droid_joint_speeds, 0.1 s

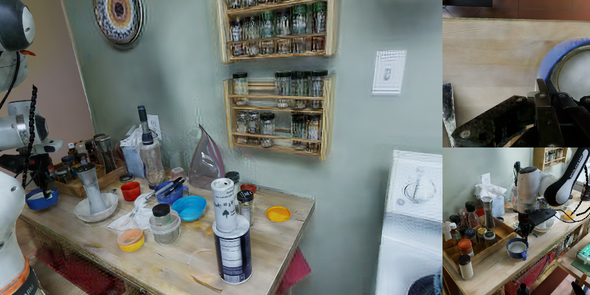R joints 15 16 40 -135 -14 148 64, 278 434 69, -3 5 -100, -2 100 5, 3. Camera -70 -600 526, 77 53 -36, 54 -84 -9

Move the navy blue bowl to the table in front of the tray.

[0.04, 0.05, -0.05, 0.00, -0.06, 0.04, 0.04, 1.00]
